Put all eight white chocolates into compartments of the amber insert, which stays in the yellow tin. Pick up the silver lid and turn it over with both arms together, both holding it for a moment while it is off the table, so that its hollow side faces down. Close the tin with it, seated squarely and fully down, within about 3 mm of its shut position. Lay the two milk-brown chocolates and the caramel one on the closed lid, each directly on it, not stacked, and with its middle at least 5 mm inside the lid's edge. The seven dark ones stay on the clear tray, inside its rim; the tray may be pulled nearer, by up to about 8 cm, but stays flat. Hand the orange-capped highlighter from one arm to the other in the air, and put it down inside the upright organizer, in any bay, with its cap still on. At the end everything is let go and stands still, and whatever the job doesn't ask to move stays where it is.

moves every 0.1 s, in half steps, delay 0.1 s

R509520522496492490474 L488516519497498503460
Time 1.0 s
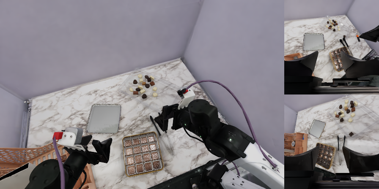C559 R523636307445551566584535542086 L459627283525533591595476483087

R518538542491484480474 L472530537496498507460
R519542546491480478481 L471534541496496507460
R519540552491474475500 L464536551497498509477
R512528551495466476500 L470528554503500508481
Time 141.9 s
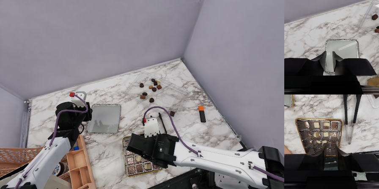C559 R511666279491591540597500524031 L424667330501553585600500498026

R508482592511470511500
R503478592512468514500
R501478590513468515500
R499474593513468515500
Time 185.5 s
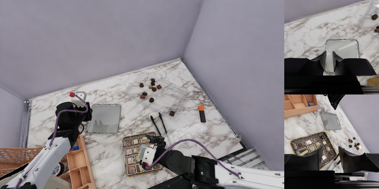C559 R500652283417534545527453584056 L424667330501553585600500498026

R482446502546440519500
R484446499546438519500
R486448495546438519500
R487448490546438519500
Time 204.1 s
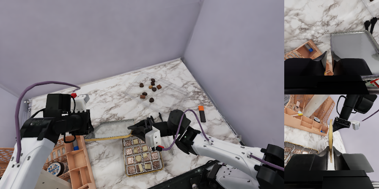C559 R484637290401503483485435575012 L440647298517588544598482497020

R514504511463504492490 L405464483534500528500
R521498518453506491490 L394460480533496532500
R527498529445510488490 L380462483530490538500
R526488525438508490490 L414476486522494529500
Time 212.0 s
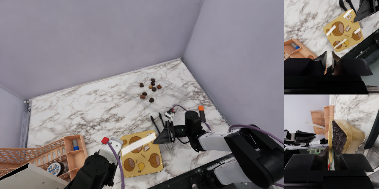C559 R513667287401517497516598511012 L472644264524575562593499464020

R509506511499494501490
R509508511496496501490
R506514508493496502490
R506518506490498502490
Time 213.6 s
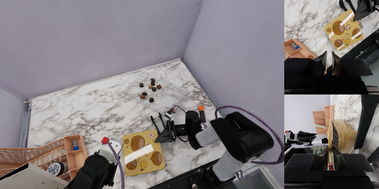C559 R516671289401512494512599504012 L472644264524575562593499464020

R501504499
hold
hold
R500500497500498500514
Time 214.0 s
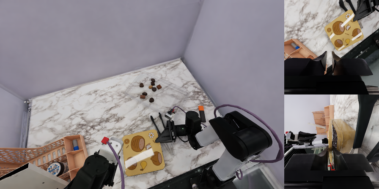C559 R516672289401512495512599502012 L472644264524575562593499464020

R500500497499498499506
R500500497499498499505
hold
hold
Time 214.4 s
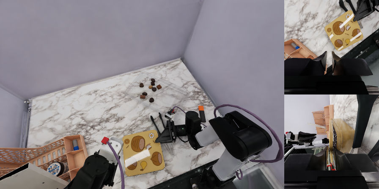C559 R516672288401512494512599501018 L472644264524575562593499464020

hold
R499494501
R506494503
R513494507
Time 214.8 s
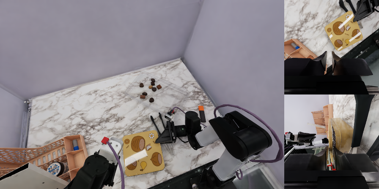C559 R516673288401513494513599500018 L472644264524575562593499464020

R520494508
R523494508
R524494512
R524492515
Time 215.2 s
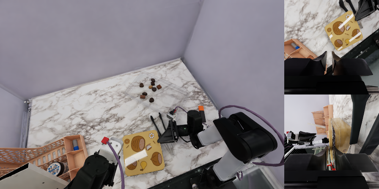C559 R519672289401513495513599501018 L472644264524575562593499464020

R526492522
R526492525
R522492521
R519494515
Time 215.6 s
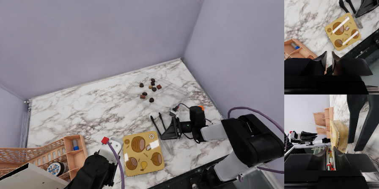C559 R523671294401512496512599503018 L472644264524575562593499464020

R514496508
R511496505
R511494505
R511494508
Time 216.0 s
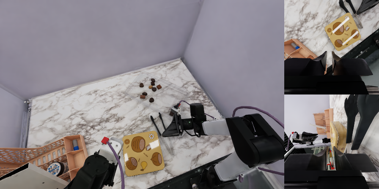C559 R525670297401513495513599503018 L472644264524575562593499464020

R513494510
R509494506
R504498499
R501502493
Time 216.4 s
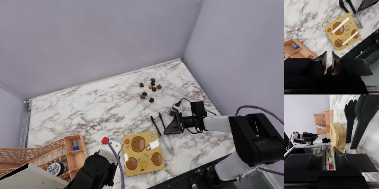C559 R527669299401513495513599504018 L472644264524575562593499464020

R501502496
hold
hold
hold
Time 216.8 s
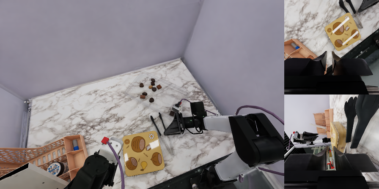C559 R527669298401513494513599504018 L472644264524575562593499464020

hold
hold
hold
hold
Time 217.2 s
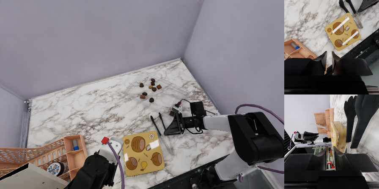C559 R527670298401512494512599502018 L472644264524575562593499464020

hold
hold
R499474507503502497500 L479496493507496498540
R499448516504502496500 L457494484514492497540
R495432526505504489536 L440492473518490495535
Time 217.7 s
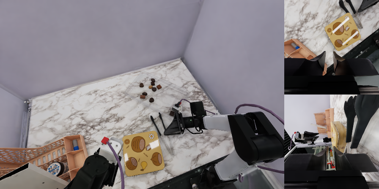C559 R527669298401512493512599501018 L471643263524574562593499465044

R492426531508506483536 L429496467521488495507
R489446531509508473527 L429500473521488495500
R485470530505512463500 L432506476520488497500
R481494534504516453500 L433510477518490498500
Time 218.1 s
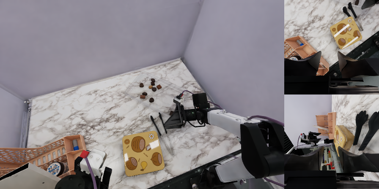C559 R526658305401517497516598508054 L461639258523565572596499471064

R476504536506518448500 L437510475517492497500
R475508540510518443500 L460510484513496498500
R478508546513522440500 L484514493506502500500
R481508551513522440500 L504518501500506500500
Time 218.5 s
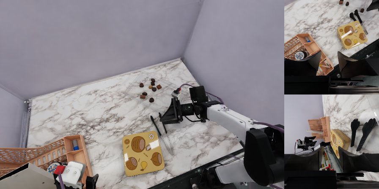C559 R522657310407536502536593511054 L451637254517556581598500479064

R484508551516524440500 L507524504494506500500
R485506553516526440500 L507524504497506500500
R488510553516526440500 L506522503497506500500
R490512554516528440500 L506518503
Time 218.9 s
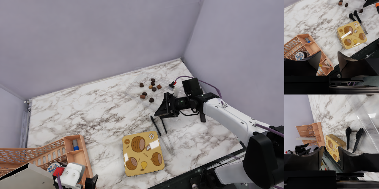C559 R518656317418557511558580516054 L451638254518557580597500477064

R492518557515528439500 L503506503
R495524557515530439500
R495524557515530439500
R498520557516530440500
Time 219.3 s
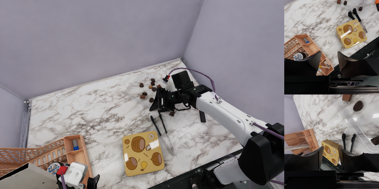C559 R514656324435573521576563517054 L452640254520557580597500475064

R498514559517530439500
R498516562517528442500
R500520564518528445500
R498530568518526447500
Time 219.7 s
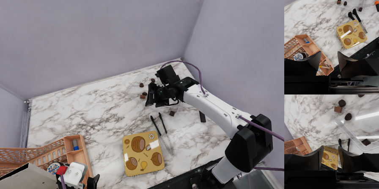C559 R510657332456584531590542515054 L452639254520557580597500475064

R498536571518526450500
R491540578518524456500
R489542581516522460500
R497530561515520470500
